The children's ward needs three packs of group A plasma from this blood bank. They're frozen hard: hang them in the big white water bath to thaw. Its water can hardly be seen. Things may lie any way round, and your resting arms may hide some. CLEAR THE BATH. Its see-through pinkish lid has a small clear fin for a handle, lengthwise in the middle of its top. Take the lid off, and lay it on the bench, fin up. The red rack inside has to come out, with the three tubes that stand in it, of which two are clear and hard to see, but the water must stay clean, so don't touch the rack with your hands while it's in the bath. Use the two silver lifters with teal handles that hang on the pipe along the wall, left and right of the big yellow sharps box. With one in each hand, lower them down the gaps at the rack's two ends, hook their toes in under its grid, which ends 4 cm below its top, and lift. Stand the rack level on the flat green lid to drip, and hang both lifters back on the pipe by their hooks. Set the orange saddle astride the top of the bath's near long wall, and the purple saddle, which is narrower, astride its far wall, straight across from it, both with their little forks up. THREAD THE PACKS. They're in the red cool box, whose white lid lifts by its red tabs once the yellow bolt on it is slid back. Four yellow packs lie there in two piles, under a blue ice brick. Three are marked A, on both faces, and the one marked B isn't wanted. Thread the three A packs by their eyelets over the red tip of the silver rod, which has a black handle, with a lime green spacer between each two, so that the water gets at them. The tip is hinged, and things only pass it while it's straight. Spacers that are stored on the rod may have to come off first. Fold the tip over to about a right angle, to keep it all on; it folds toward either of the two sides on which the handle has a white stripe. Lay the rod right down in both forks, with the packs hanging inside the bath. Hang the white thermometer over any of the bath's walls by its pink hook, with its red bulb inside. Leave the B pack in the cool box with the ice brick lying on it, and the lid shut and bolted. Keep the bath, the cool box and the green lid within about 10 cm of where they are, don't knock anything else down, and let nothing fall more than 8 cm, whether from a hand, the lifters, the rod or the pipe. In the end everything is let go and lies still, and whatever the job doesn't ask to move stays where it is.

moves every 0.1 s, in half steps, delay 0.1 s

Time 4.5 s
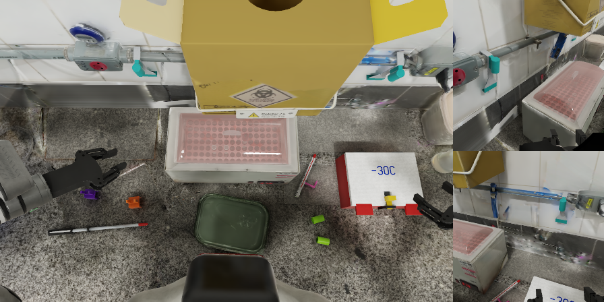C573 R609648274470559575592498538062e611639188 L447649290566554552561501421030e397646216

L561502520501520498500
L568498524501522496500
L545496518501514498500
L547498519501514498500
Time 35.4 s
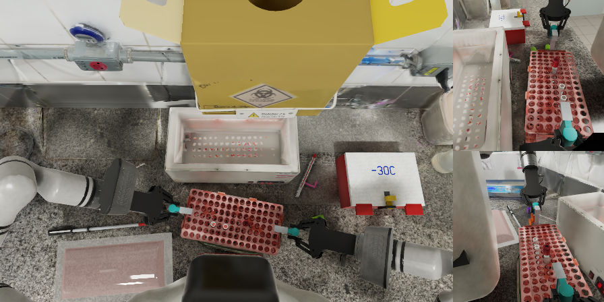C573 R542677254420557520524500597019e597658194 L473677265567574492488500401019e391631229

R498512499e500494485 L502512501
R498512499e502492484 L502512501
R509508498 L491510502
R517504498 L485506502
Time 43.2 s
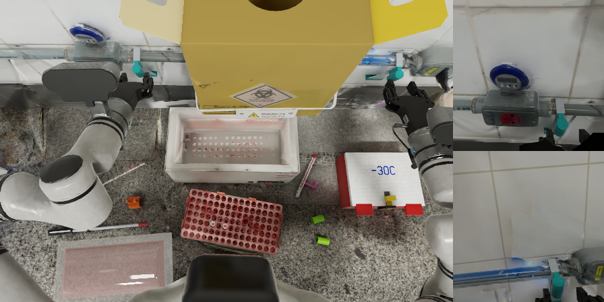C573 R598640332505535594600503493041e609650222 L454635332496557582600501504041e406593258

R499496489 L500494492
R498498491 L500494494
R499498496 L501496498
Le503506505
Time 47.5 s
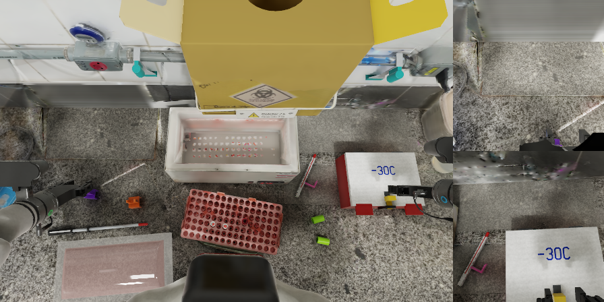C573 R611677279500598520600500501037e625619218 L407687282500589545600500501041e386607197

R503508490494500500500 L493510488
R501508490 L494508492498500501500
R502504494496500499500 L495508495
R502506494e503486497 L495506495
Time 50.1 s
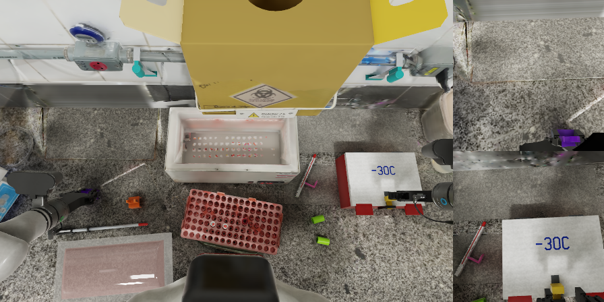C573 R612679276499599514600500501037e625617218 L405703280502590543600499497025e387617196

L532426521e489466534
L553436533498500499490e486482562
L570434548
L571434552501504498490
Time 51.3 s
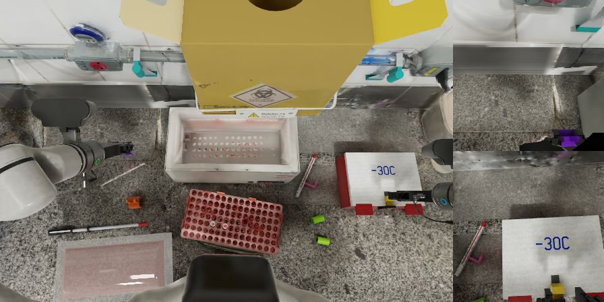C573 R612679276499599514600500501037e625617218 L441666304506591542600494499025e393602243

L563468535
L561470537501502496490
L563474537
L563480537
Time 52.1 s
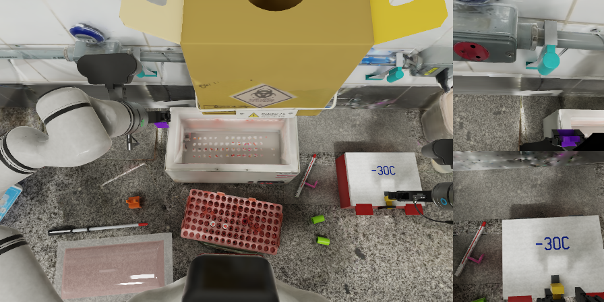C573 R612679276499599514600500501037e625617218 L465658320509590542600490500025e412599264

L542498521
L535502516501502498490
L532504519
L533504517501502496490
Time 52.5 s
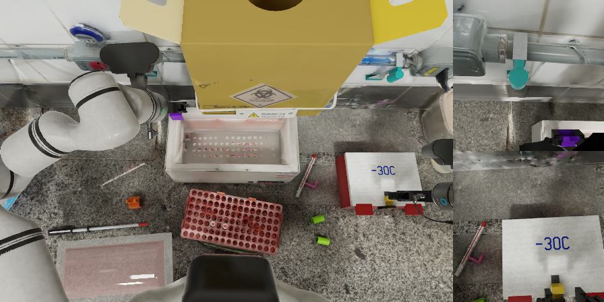C573 R612679276499599514600500501037e625617218 L473658325509590542599490500025e420600269

L527504513e522514512
L522504512e522512512
L518502509
L514502508
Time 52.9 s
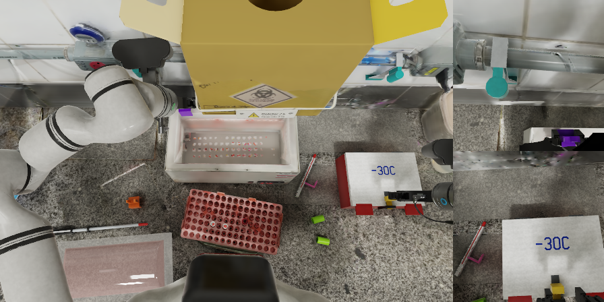C573 R612679276499599514600500501037e625617218 L477659327511590542599488500025e424601272

L513502507
L513500506
L513500506
L513500507
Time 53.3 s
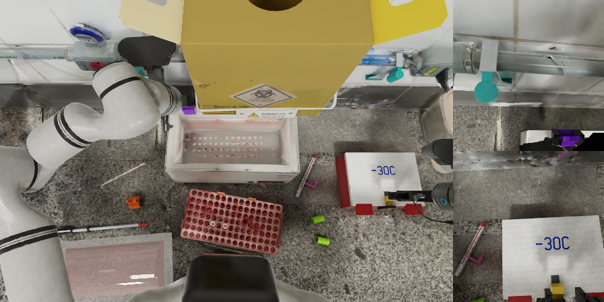C573 R612679276499599514600500501037e625617218 L479659329511590542599488500026e426602272

L509500504
L506500502
hold
hold
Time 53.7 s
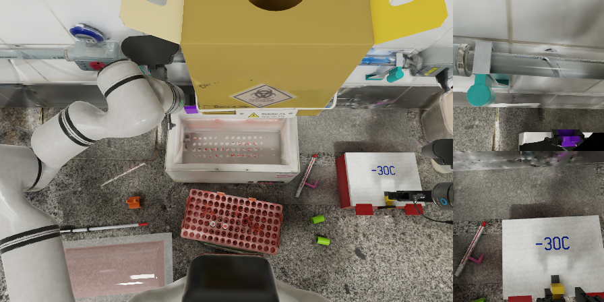C573 R612679276499599514600501501037e625617218 L481659329511590542599488500026e427602273

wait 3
L501506502
L501514502
L500520500
L498520499
L498518499
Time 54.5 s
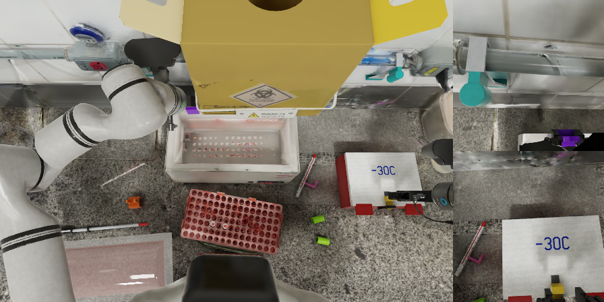C573 R612679276499599514600501501037e625617218 L481662330511590543599488499026e427603273

L498518499
L501520498
L501522498
L500518500
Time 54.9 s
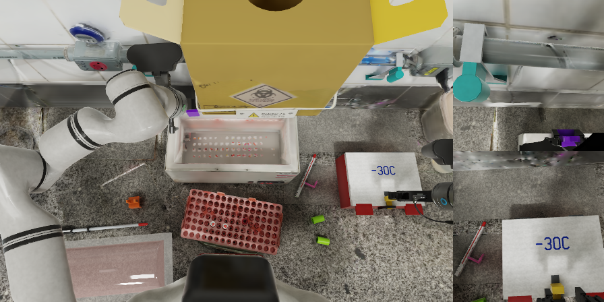C573 R612679276499599514600501501037e625617218 L481665330511590543599488499026e427605273

L498514499
L498506499498500499521
L499502498498498499521
L501500498500498500517
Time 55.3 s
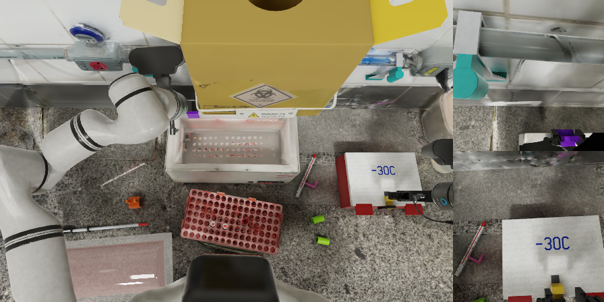C573 R612679276499599514600501501037e625617218 L481668330511590542599488500035e426607273

hold
hold
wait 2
L500452500
L500402500
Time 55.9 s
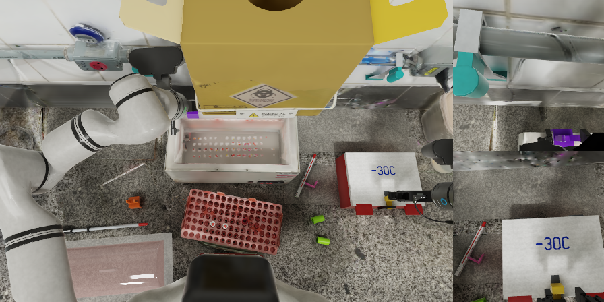C573 R612679276499599514600501501037e625617218 L481666329511590542599488500045e427606273

L500424506
L498478501
hold
hold
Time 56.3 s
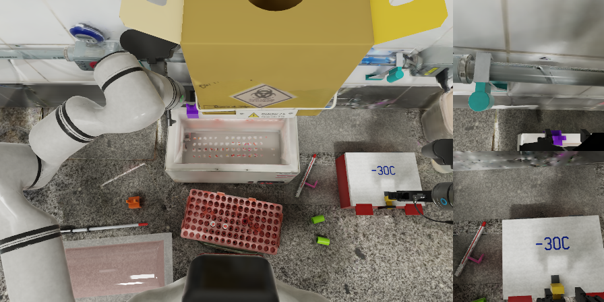C573 R612679276499599514600501501037e625617218 L481655330511590542599488500045e428599273

hold
L477508479496498501500
L457516458489498501500
L448518453487496501500
L468510473494496500500
L468510471494498500500
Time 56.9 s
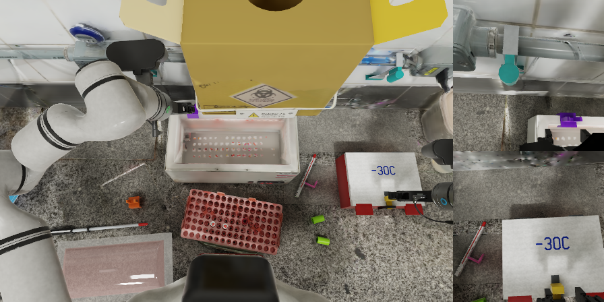C573 R612679276499599514600501501037e625617218 L474659322509593537599489502045e422600271

L460514456491498502500
L447520451489496503500
L470512471494498500500
L470514471494496500500
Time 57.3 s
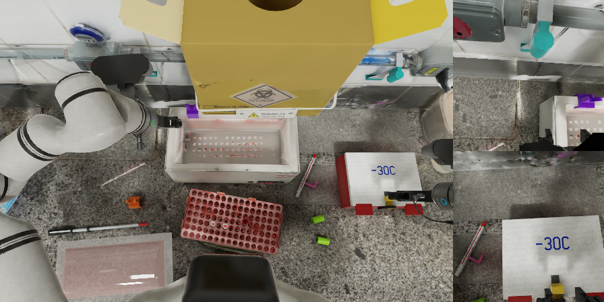C573 R612679276499599514600501501037e625617218 L466662314508595531599490504045e416602267

L464518457492498500500
L451524450489496503500
L468514471493496502500
L475516471494498500500
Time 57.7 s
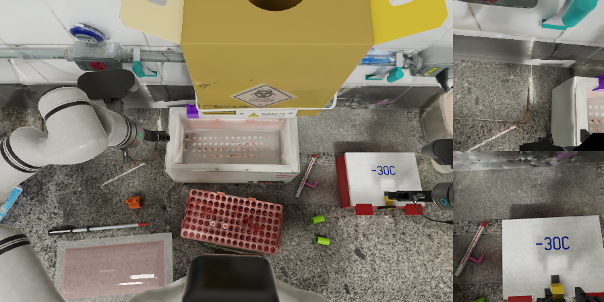C573 R612679276499599514600501501037e625617218 L459666306506597525599492507045e410603263

L468526458492498500500e474522481
L458532449487496503500e471526476
L473522468491498502500
L479522470494498500500
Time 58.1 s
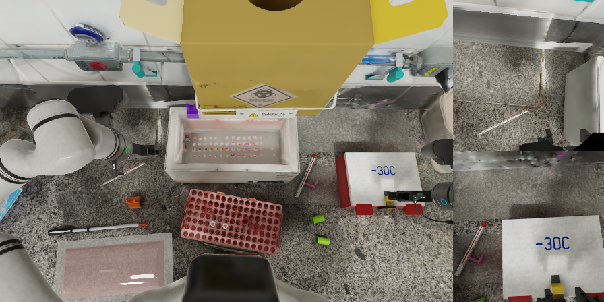C573 R612679276499599514600501501037e625617218 L452671298505598519599494508045e405607260

L474530458491498502500
L468538450489496503500
L479524470494496500500
L479526470494498500500
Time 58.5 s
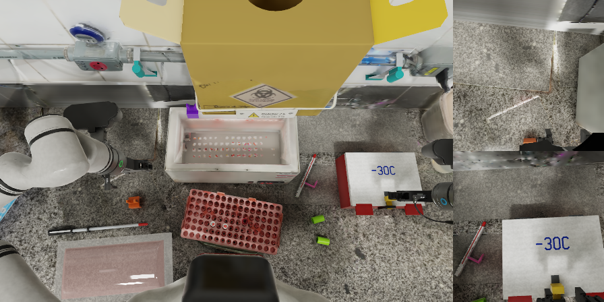C573 R612679276499599514600501501037e625617218 L447677289503599513599496510045e401610255

L476534458491498502500
L473538454489496503500
L482526473494498500500
L487522478496498501500
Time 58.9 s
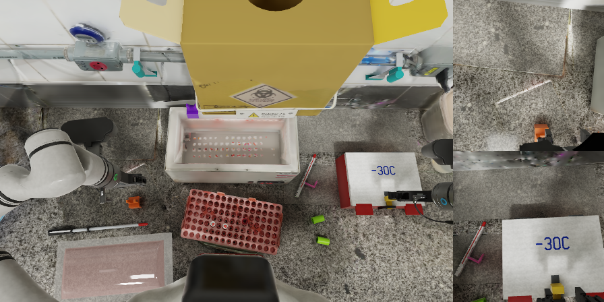C573 R612679276499599514600501501037e625617218 L442683281502600507599498512045e397613251

L485522477496498501500
L487520478496498501500
L490516483496498501500
L493514486
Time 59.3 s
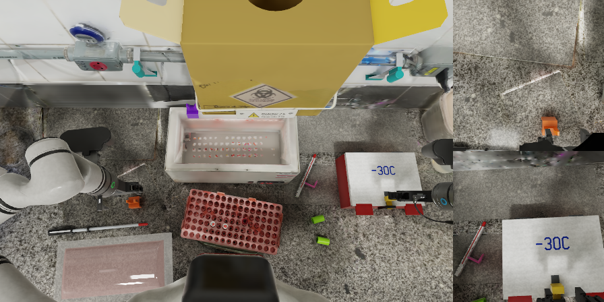C573 R612679276499599514600501501037e625617218 L439687277500600503599499513045e395615248

L495512488
L496510491498500499500
L497506495
L497506495498498499500
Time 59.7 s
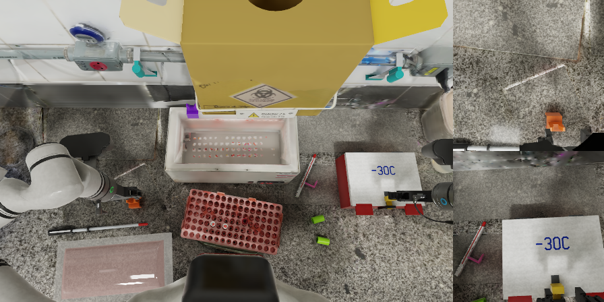C573 R612679276499599514600501501037e625617218 L438689274500600502599500513045e394616246

L498508493
L498508493
L499506496
hold
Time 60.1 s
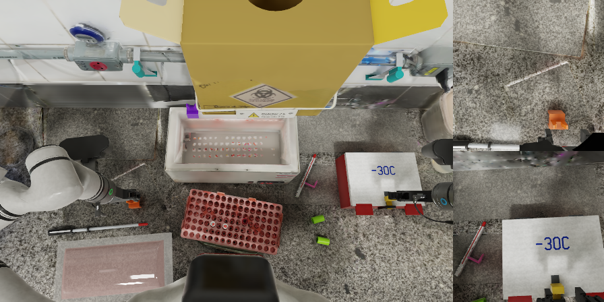C573 R612679276499599514600501501037e625617218 L437691273500600501599500514045e394616245

Le503508505
Le505508505
hold
hold
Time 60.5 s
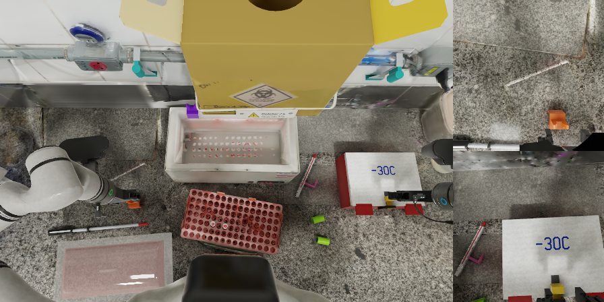C573 R612679276499599514600501501037e625617218 L437691272500600501599500514045e394618245

hold
L499530502498502499500
L500560500
L504558499498502499500
L504538499
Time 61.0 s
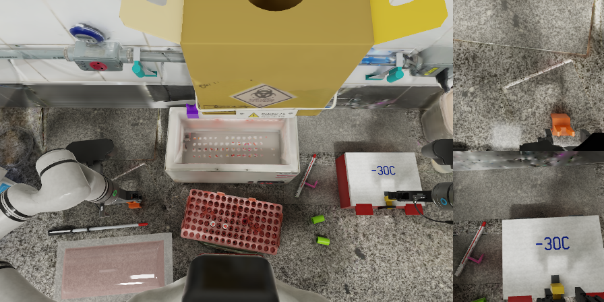C573 R612679276499599514600501501037e625617218 L437698273500600500599500513045e394621244

L504526501
L500518500
L502514501
L500508500500498500460
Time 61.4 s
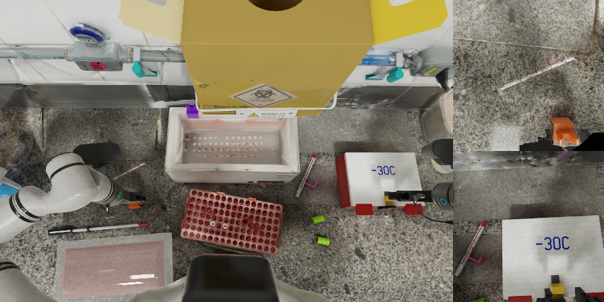C573 R612679276499599514600501501037e625617218 L437703273500600500599500512045e395625244

L500502500500498500460
L500500500500500500468
L500500500500500500475
L500500500500500500475
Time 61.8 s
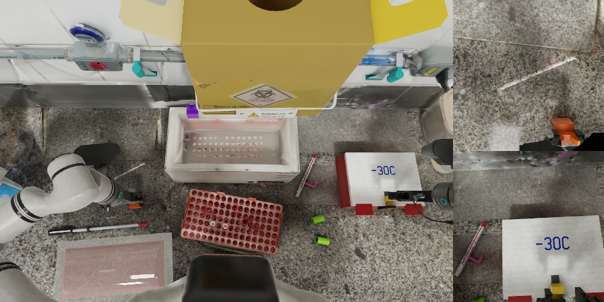C573 R612679276499599514600501501037e625617218 L438704273500600500599500512026e395625244

L500500500500500500475
L504466501
L506430502
L523416506501502498490
L539416508501504498490
L553418512501506496490e533462554
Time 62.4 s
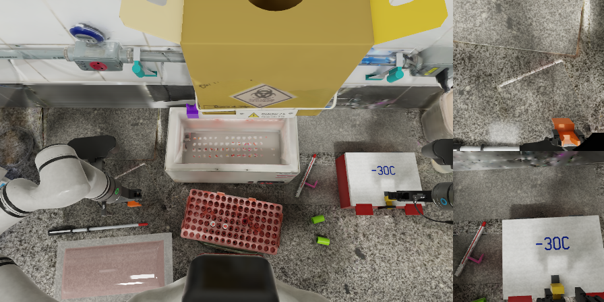C573 R612679276499599514600501501037e625617218 L442691273502600500599498512026e396618248

L557418513501506496490e538456553
L563420513501508496490
L563418519501508496490
L565422521502508494490
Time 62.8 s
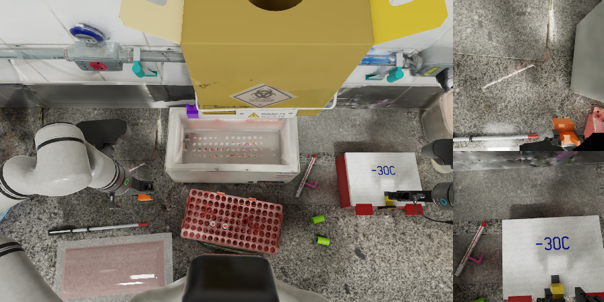C573 R612679276499599514600501501037e625617218 L454674276505600500600495509026e404609259

L570426523502508494490e553436535
L566446526501506496490e550444530
L560460532503506495490
L552474528501506496490
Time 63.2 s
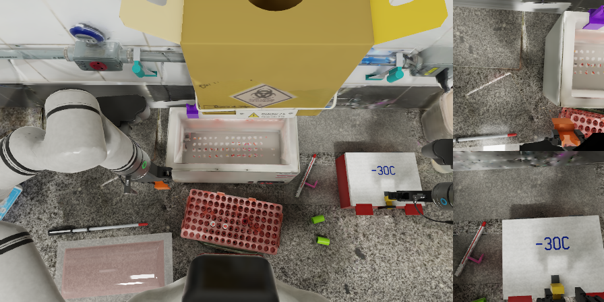C573 R612679276499599514600501501037e625617218 L467661281508600500600492504025e415599266

L531486516
L525496515501502498490
L524502519499502498490e517488505
L526504517e517486505
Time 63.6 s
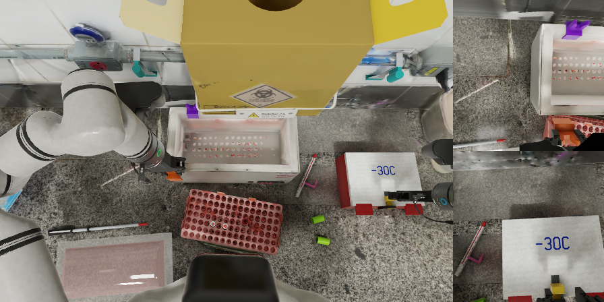C573 R612679276499599514600501501037e625617218 L474659285510599500599490502025e421597269

L523498516501502498490
L519500513
L514502510
L513502507501502498490
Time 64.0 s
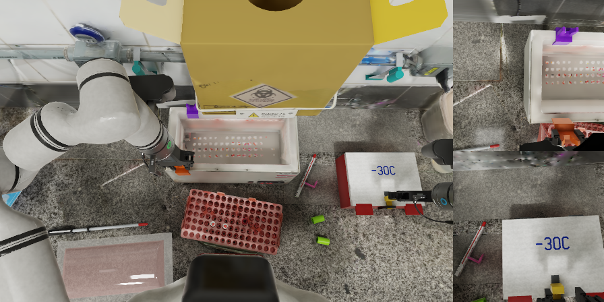C573 R612679276499599514600501501037e625617218 L478659288511599500599489501025e424595271

L511500507
L511500507
L511502507
L511502507
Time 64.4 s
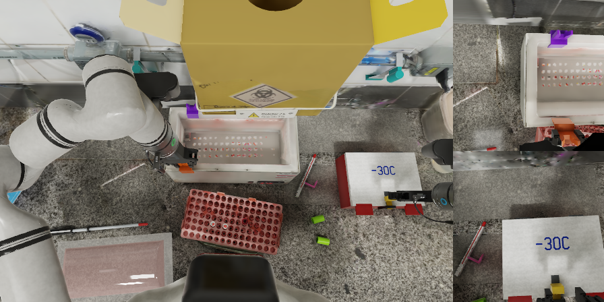C573 R612679276499599514600501501037e625617218 L480659290512599500599488500025e426596271

L505500503
Le497492497
hold
L502496501
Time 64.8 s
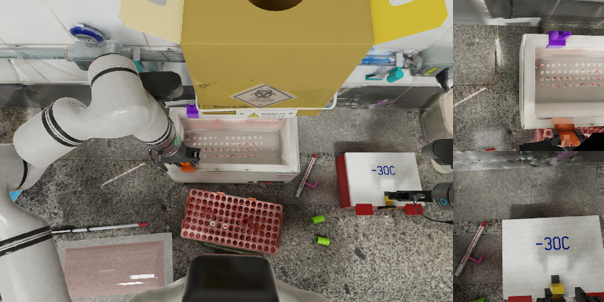C573 R612679276499599514600501501037e625617218 L481660290512599499599488500026e427595271

hold
hold
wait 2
L499510502
L499518502498496499490
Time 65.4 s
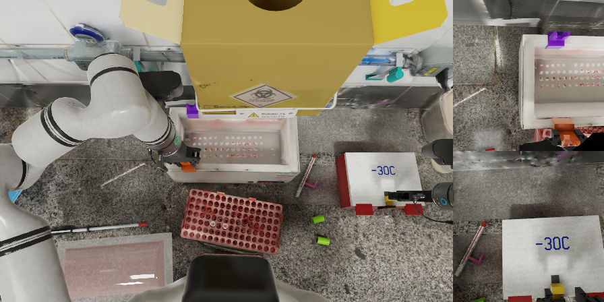C573 R612679276499599514600501501037e625617218 L481659290512599500599488500026e426595271

L498520499
L501520498
L500520500
L500520500
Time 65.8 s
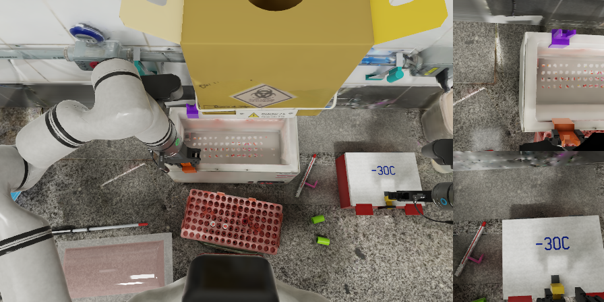C573 R612679276499599514600501501037e625617218 L481663291512599499599488502026e426597271

L500520500
L501522498
L501518498
L501514498
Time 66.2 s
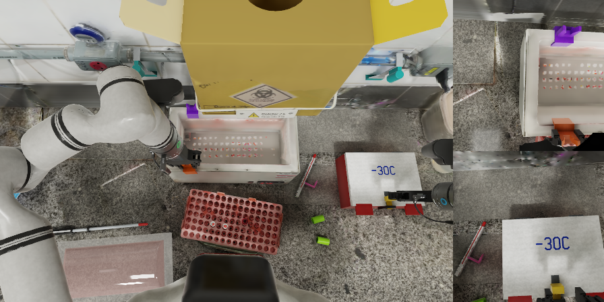C573 R612679276499599514600501501037e625617218 L481667291512599499599488502026e425599272

L500508500500500500521
L500504500500500500521
L500502500500500500517
hold
